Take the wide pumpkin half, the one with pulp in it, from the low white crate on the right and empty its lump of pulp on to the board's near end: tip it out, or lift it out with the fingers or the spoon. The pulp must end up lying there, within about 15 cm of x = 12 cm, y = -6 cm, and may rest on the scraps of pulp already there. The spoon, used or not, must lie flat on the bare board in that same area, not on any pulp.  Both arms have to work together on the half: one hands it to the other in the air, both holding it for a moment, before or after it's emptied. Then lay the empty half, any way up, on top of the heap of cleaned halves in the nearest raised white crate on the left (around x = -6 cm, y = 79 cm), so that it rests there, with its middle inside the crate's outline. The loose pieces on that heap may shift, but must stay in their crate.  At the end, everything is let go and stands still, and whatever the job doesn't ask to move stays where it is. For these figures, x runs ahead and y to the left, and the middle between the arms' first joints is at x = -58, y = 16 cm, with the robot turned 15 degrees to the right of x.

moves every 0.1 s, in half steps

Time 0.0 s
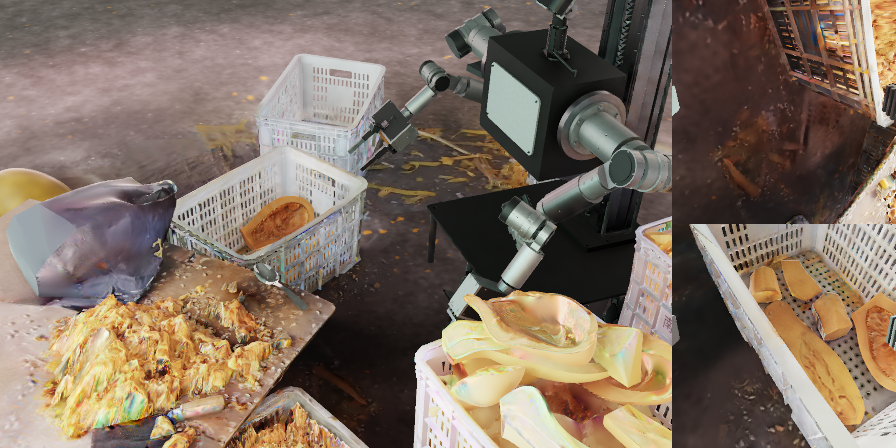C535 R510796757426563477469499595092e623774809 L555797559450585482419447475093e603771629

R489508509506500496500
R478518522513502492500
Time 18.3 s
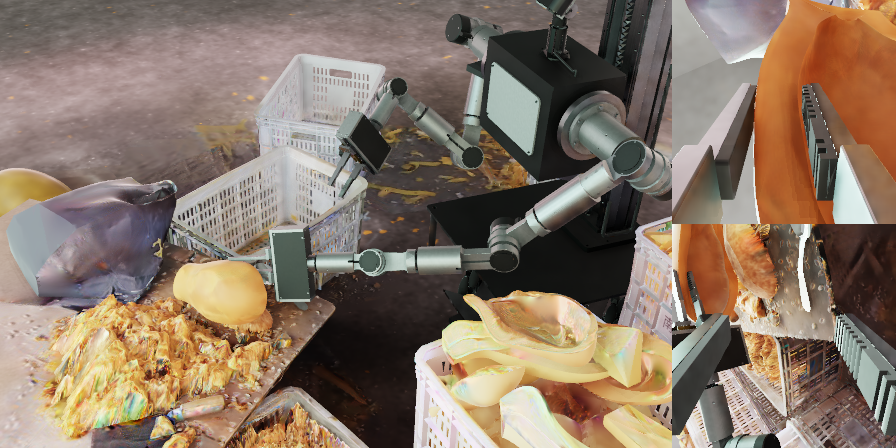C535 R496777687450556434550581531046e586781736 L438782620404518520510592462020e584762600

L503424486513492494490
L513414473514486496490
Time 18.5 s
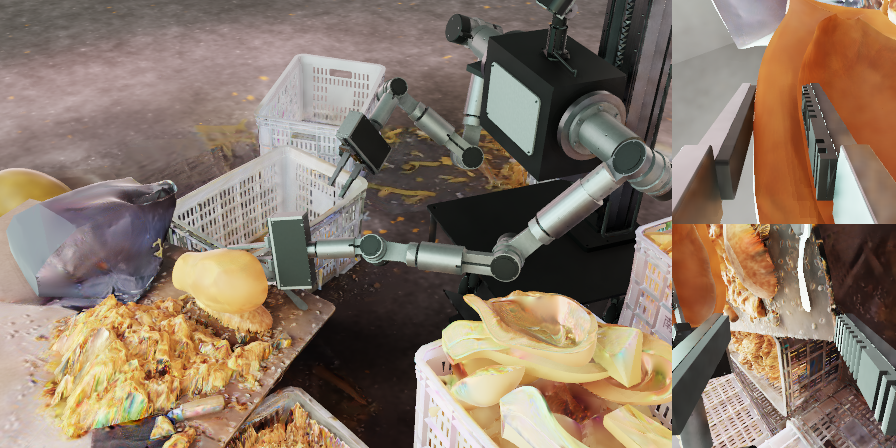C535 R496777687450556434550581531046e586781736 L438772618403519516513594468020e584762592

L522408461518480496490
L541414442520474496490
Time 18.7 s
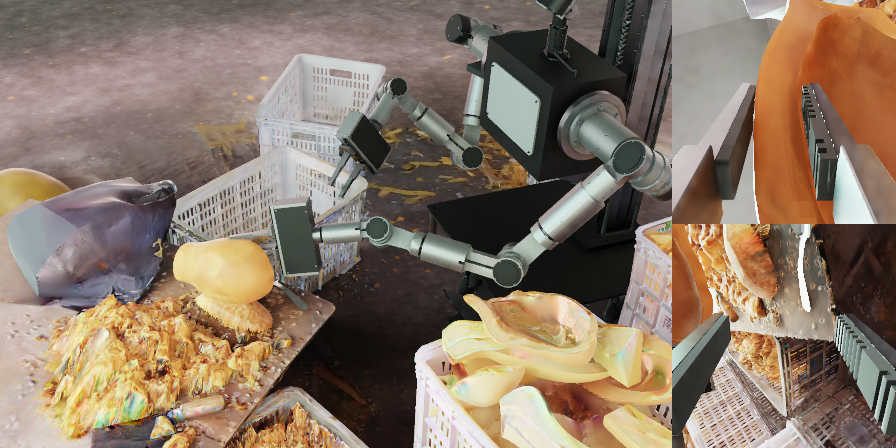C535 R496777687450556434550581531046e586781736 L442762614402519510517596476020e585762588

L557422426520468498490
L565430421520464498490
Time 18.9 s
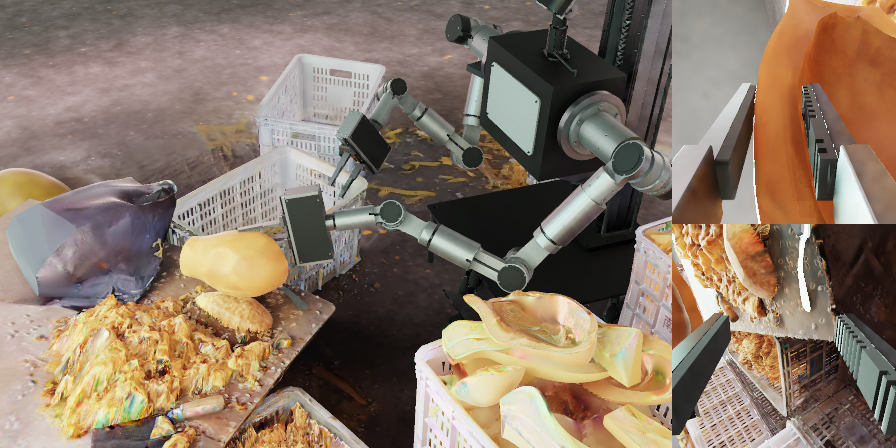C535 R496777687450556434550581531046e586781736 L448753606402520499520597485020e587765588

L568432417522464497490
L568430417522464499490e502504511
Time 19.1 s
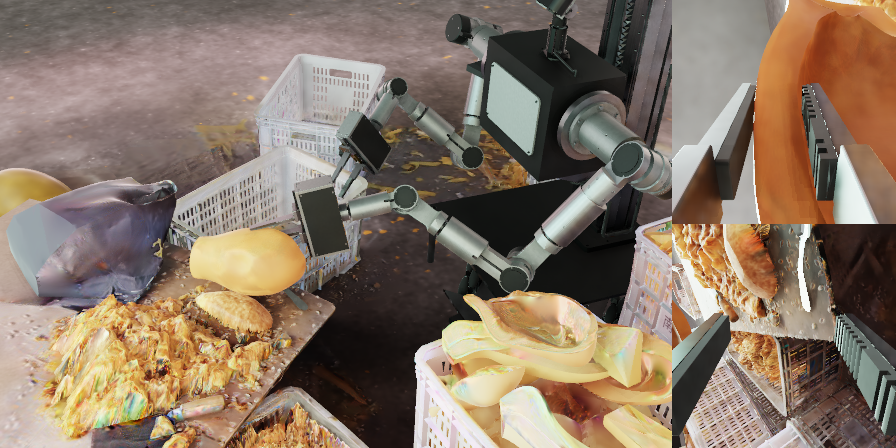C535 R496777687450556434550581531046e586781736 L456746597403521487522597496020e588767590

L568428417522464499490
L568428417522464499490
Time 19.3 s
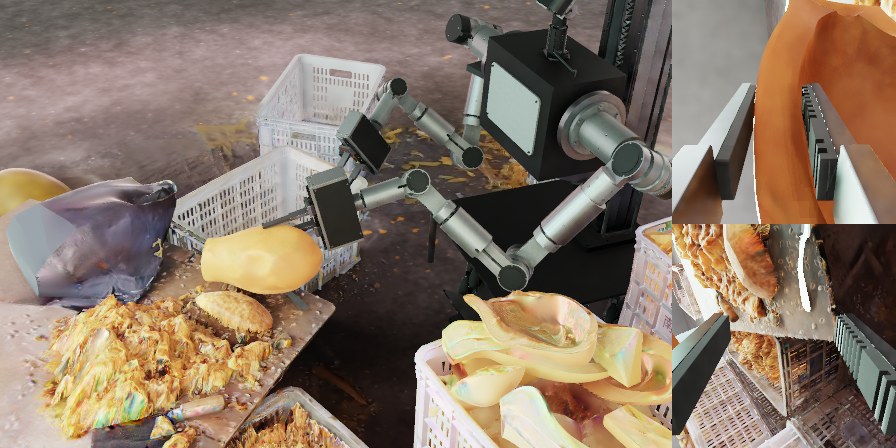C535 R496777687450556434550581531046e586781736 L463738588406523475522597506020e587766592

L567426419521462501490
L571428421520462503490
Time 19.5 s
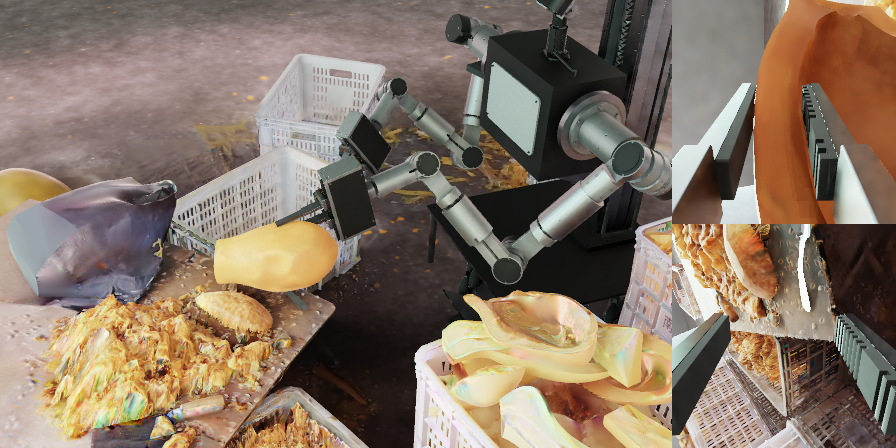C535 R496777687450556434550581531046e586781736 L471730578411525463520596517020e584763595

L575428422520462503490
L579430423520462505490
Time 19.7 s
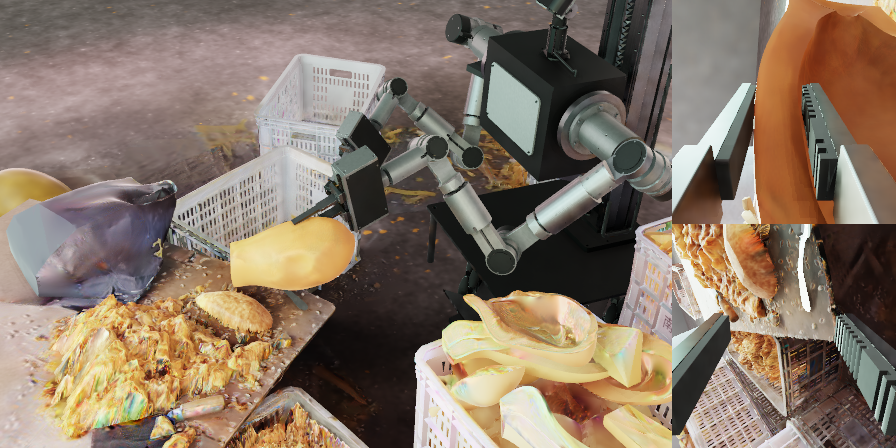C535 R496777687450556434550581531046e586781736 L479722570417528452516595527020e581759598

L581430424519460506490
L584436427520458509490
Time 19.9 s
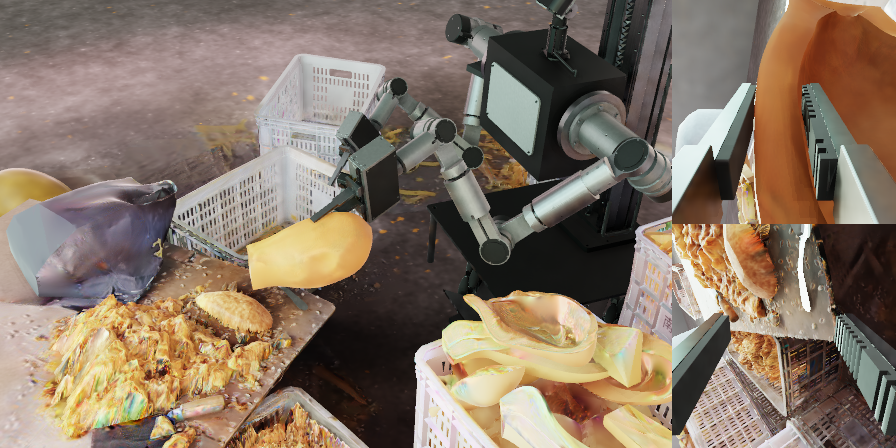C535 R496777687450556434550581531046e586781736 L488715561425530441509593536020e578754600

L587436430519460513490
L590440433517460512490
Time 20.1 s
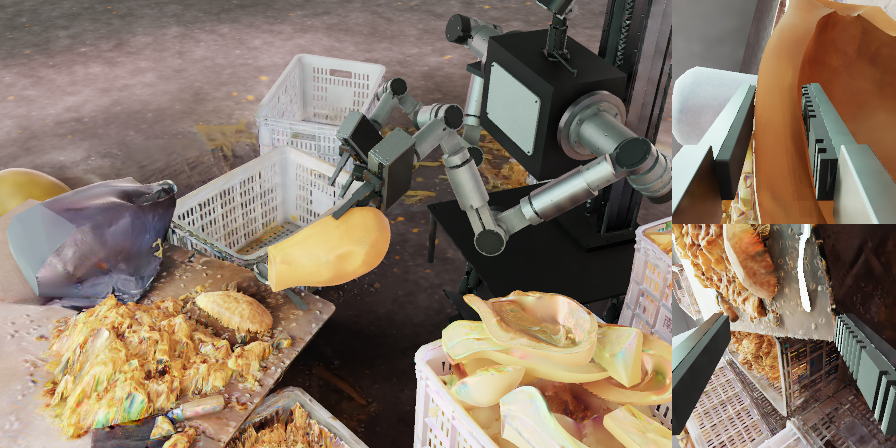C535 R496777687450556434550581531046e586781736 L498708554433531432499591542020e575749601

L591444436514458513490
L592448440514458515490e480454485
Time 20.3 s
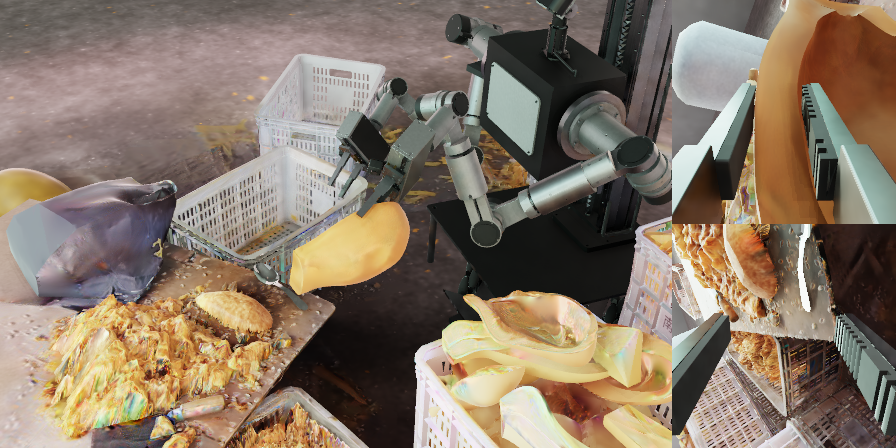C535 R496777687450556434550581531046e586781736 L508702547443532424487588546020e573744600

L594450441514458515490e481454481
L595452444511460517490
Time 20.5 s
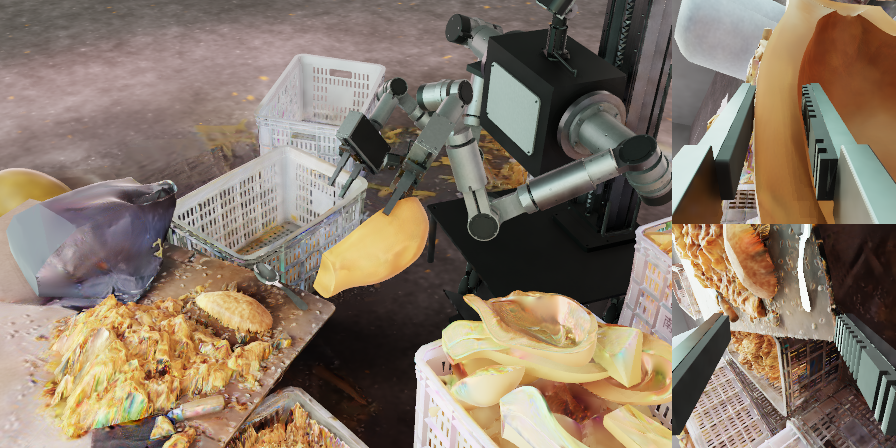C535 R496777687450556434550581531046e586781736 L519697541454533418476585547020e571739599

L598456449509460518490
L597460451509458518490
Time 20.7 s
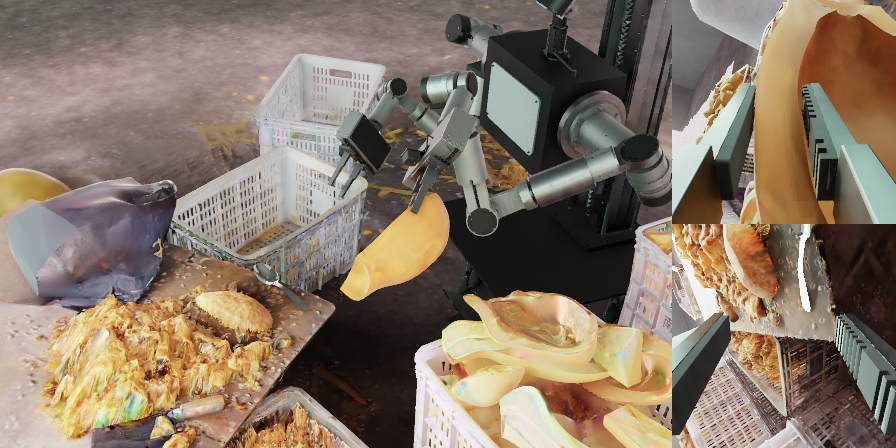C535 R496777687450556434550581531046e586781736 L529693535465533412463581545020e569734597

L595460450510458520490
L594466454508458520490
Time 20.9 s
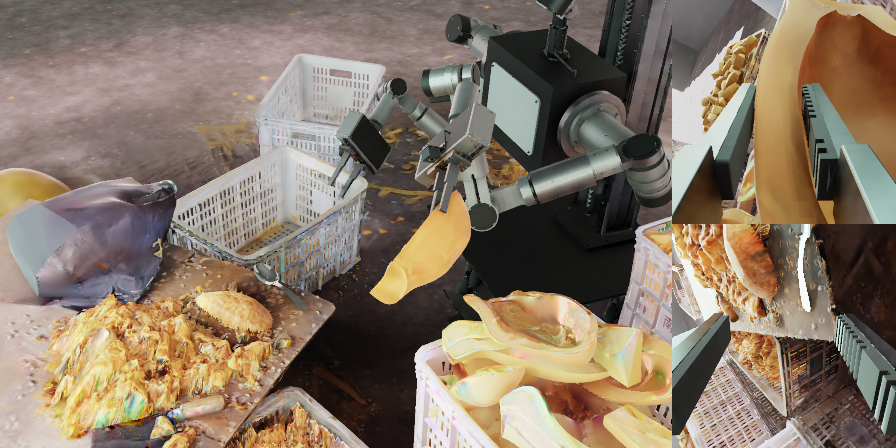C535 R496777687450556434550581531046e586781736 L540689530477534409451577541020e568730594

L594470458505456516490
L591476463503456516490
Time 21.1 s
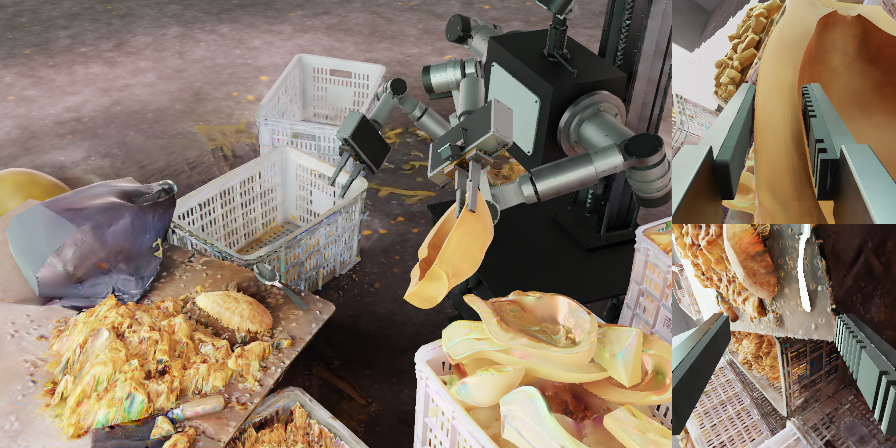C535 R496777687450556434550581531046e586781736 L550686526490534407440573533020e568726590

L587482468501456517490
L582490475499456515490
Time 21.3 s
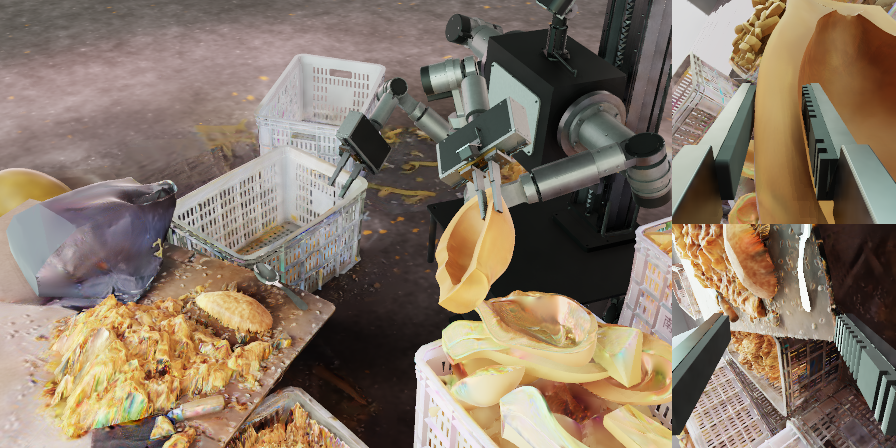C535 R496777687450556434550581531046e586781736 L559684522504534406432569523020e568724587

L579494480497456514490
L575502485494456513490e504506482
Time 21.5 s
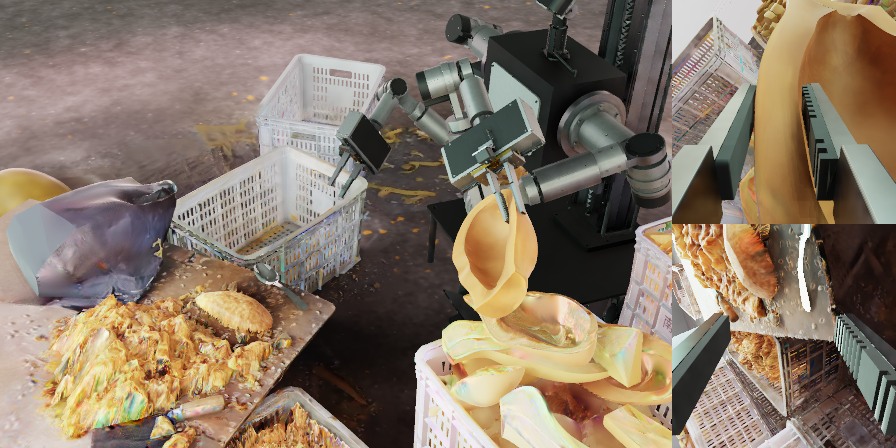C535 R496777687450556434550581531046e586781736 L568684520518534408426566510020e568724584

L571508490492456510490e506514483
L567512495492456510490
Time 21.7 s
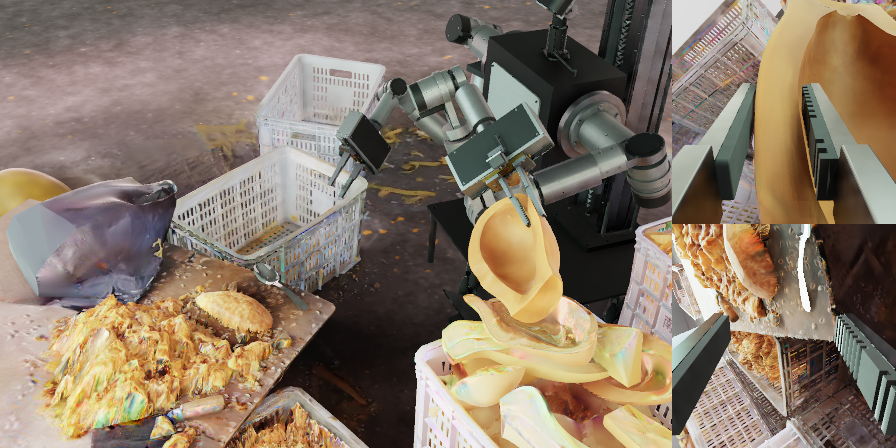C535 R496777687450556434550581531046e586781736 L573685520529533410424565499020e569725583

L567514495490456509490
L563526496490458509490
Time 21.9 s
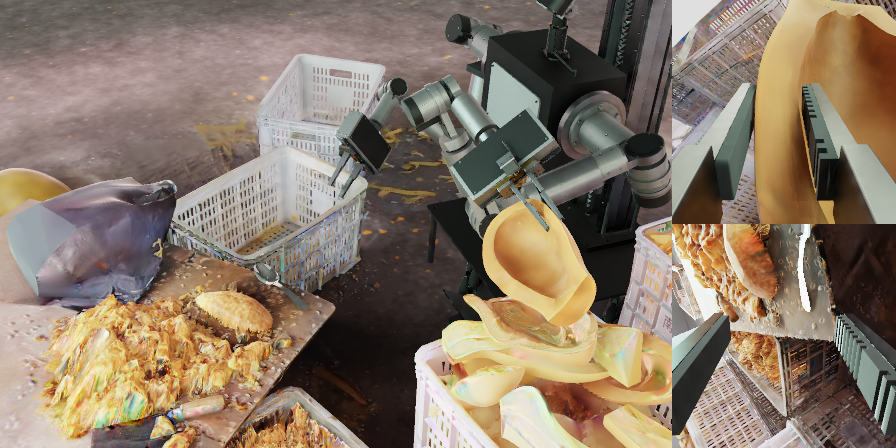C535 R496777687450556434550581531046e586781736 L583687519545531416423561481020e570727578

L558536496491460508490
L534548499494476504490
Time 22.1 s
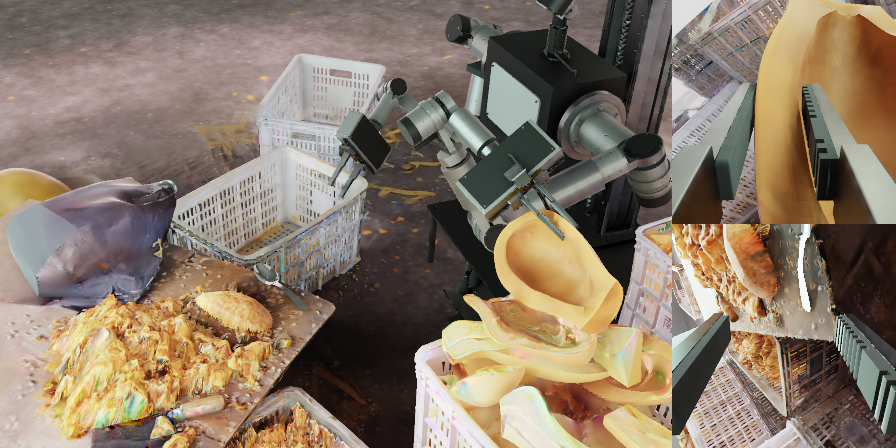C535 R496777687450556434550581531046e586781736 L588691519555529422425559470020e572731575

L511558499497490503490
L503554499
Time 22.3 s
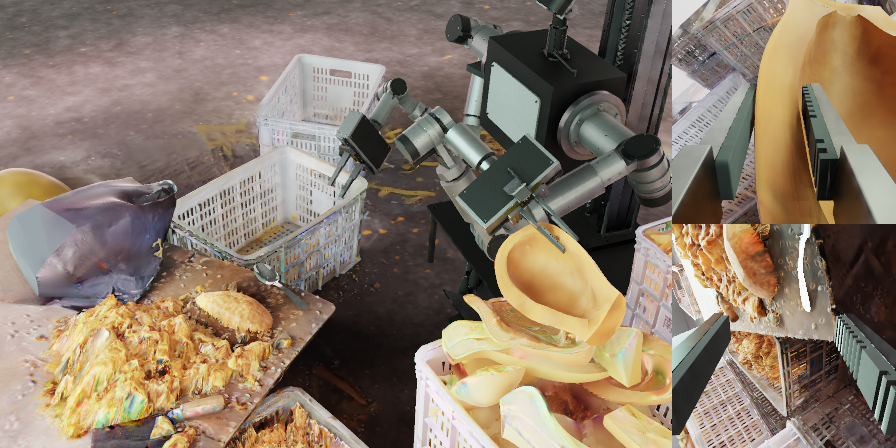C535 R496777687450556434550581531046e586781736 L589697519557529423426559467020e574736575

L501544498
L500530500
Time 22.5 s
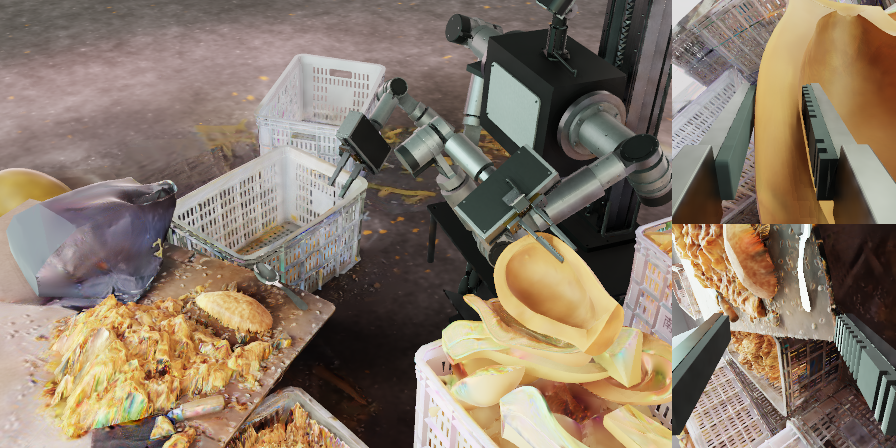C535 R496777687450556434550581531046e586781736 L589702519557529424426559467020e575739575

L500518500e504518512
L500508500e501510511
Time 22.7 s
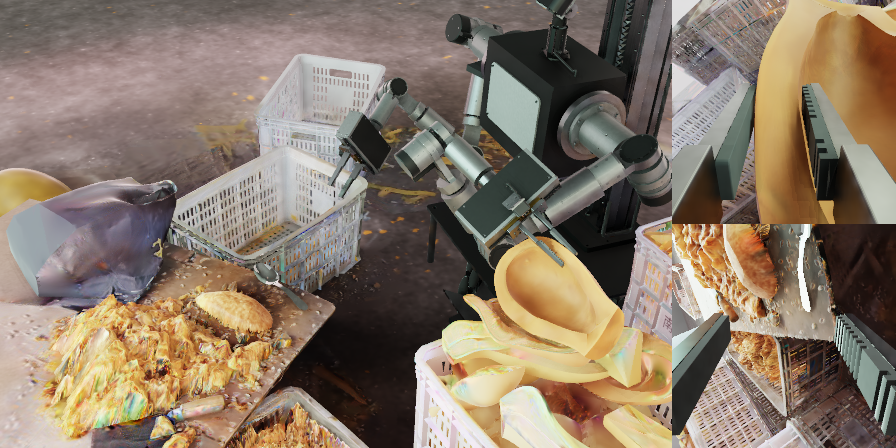C535 R496777687450556434550581531046e586781736 L589703519558529424426559467020e575741576

hold
hold
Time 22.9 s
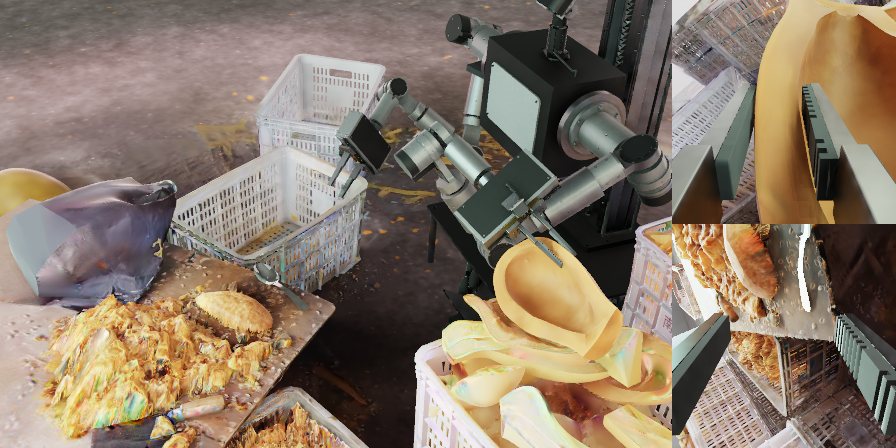C535 R496777687450556434550581531046e586781736 L589703519557529424426559467020e575741577

hold
L500502500
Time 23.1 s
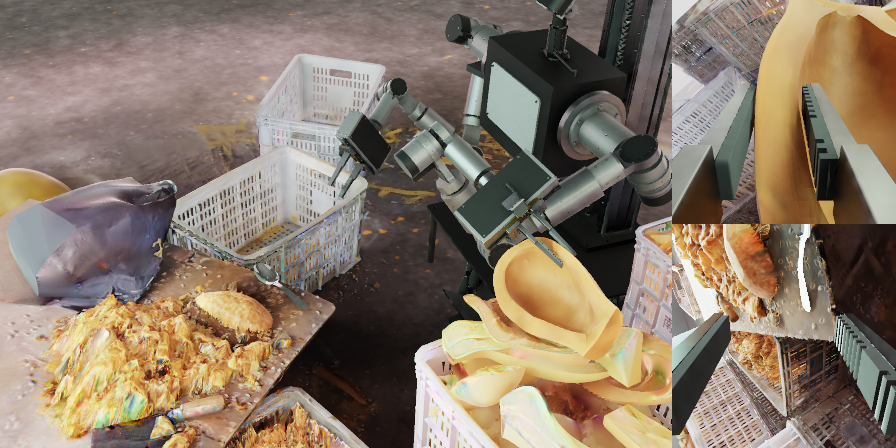C535 R496777687450556434550581531046e586781736 L589703519558529424426559467020e575741577

L500504500
L500506500
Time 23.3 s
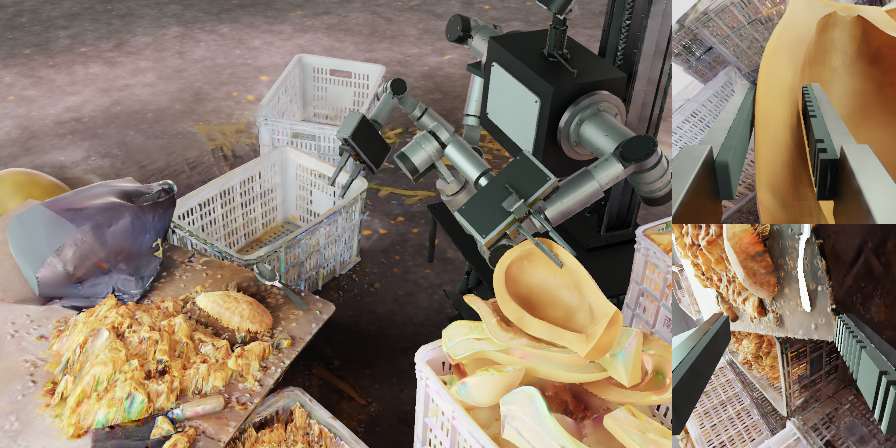C535 R496777687450556434550581531046e586781736 L589704519558529424426558467020e575742577

L500506500
L500506500
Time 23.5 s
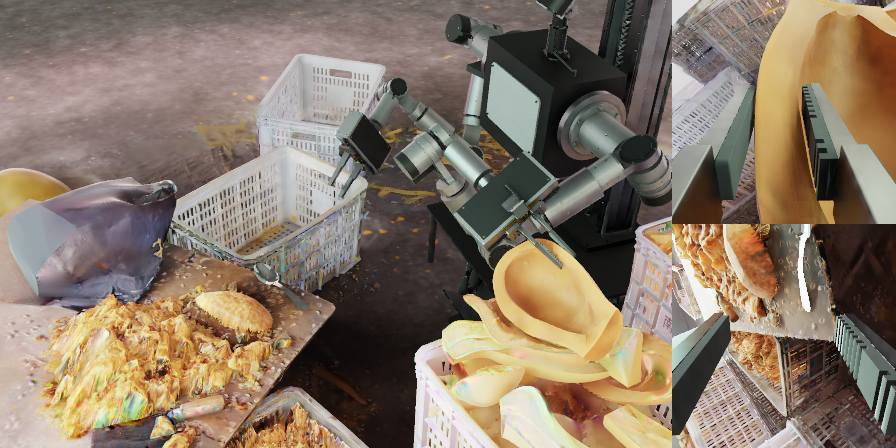C535 R496777687450556434550581531046e586781736 L589704519558529423426558466020e575742577

L500506500
hold
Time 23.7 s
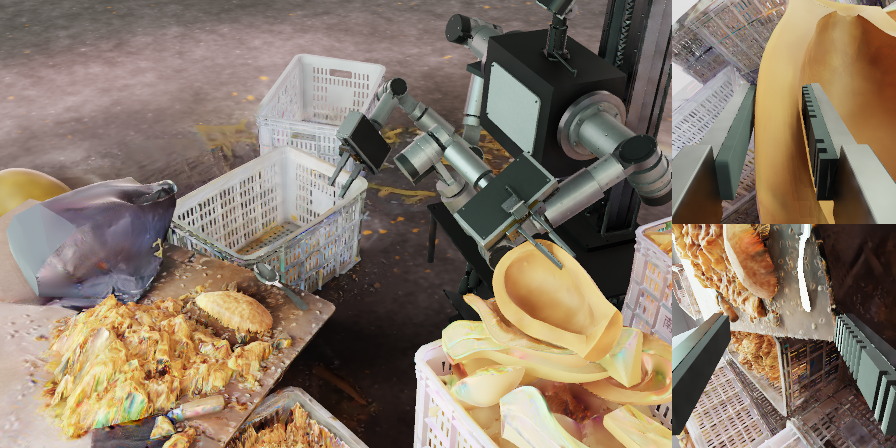C535 R496777687450556434550581531046e586781736 L589704519558529423426558466020e575742577

L500500500
hold
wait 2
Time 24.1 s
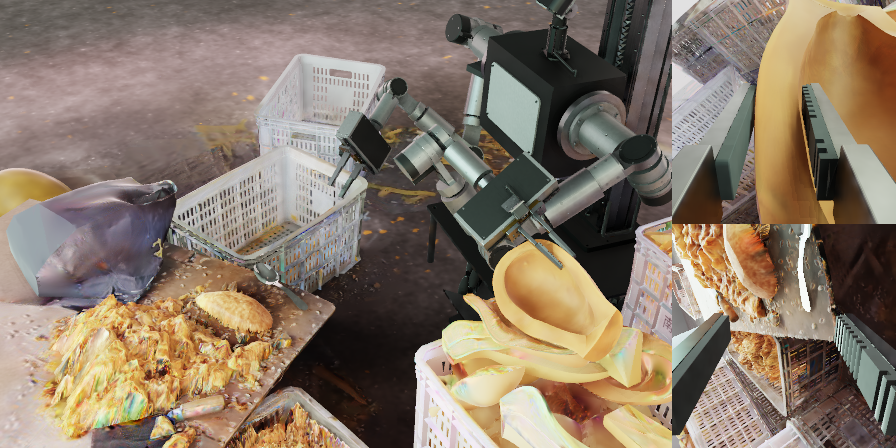C535 R496777687450556434550581531046e586781736 L589704519558529423426558466020e575742577

L500500500500500500532
L500500500500500500532
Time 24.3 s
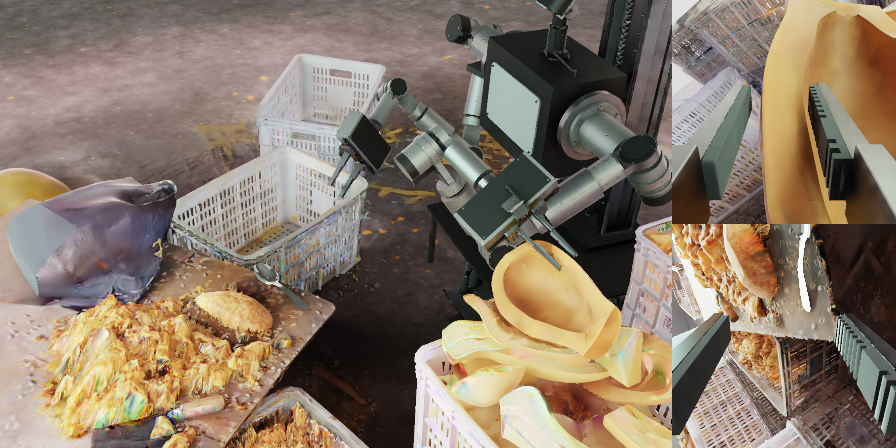C535 R496777687450556434550581531046e586781736 L589704519557529423426558466033e575742577

L500500500500500500525
L500500500500500500511
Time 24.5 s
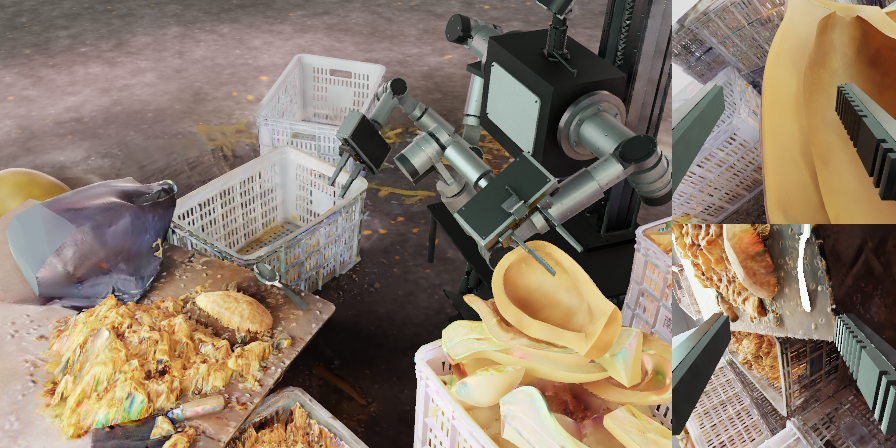C535 R496777687450556434550581531046e586781736 L589704519557529423426558466051e575742577

hold
hold
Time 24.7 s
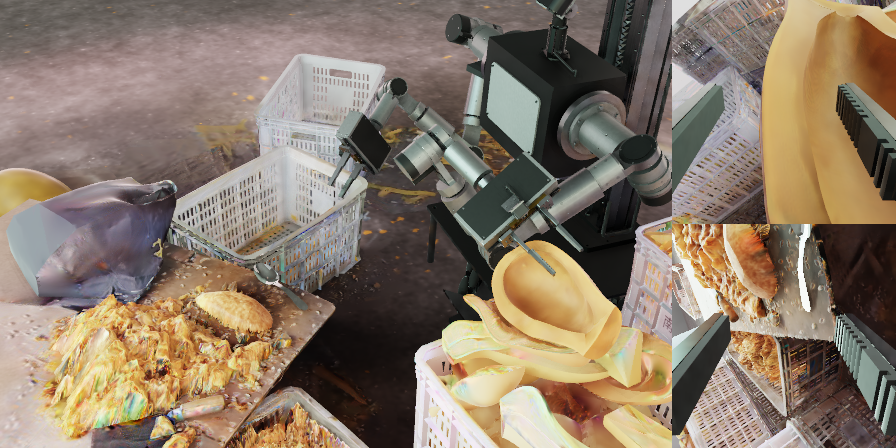C535 R496777687450556434550581531046e586781736 L589704519557529423426558466051e575742577

hold
L493496508
L488490517
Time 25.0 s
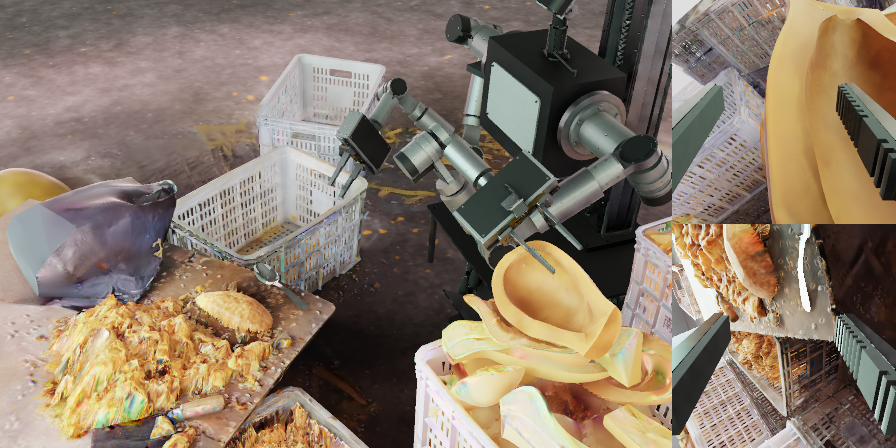C535 R496777687450556434550581531046e586781736 L588703519557528423426557466051e575741577

L477480530
L468474544
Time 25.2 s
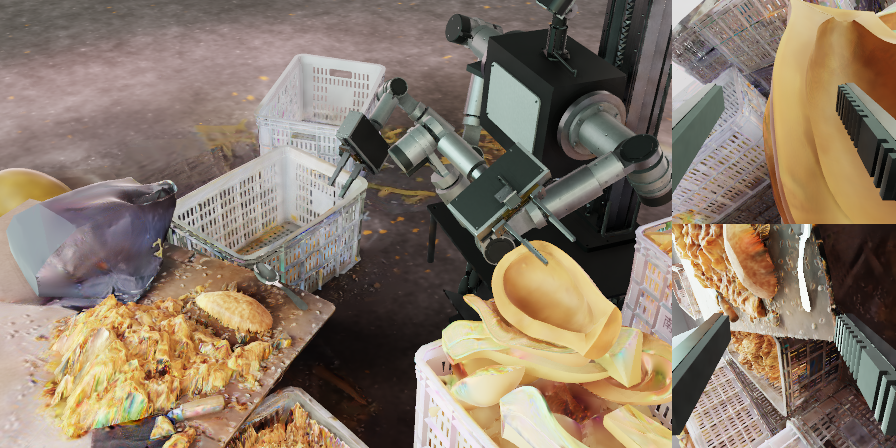C535 R496777687450556434550581531046e586781736 L585701523557528423426558466051e573738580

L461466554
L457460559
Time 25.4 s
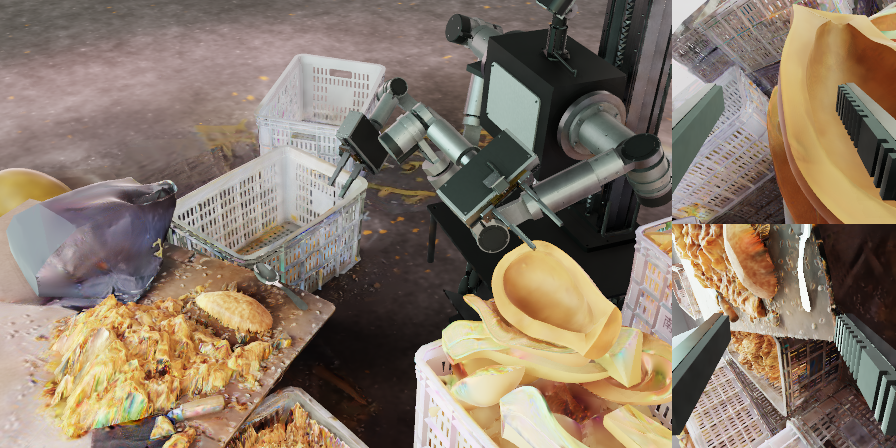C535 R496777687450556434550581531046e586781736 L581697529558528423426558466051e570733583

L461462552
L466466543e484458554
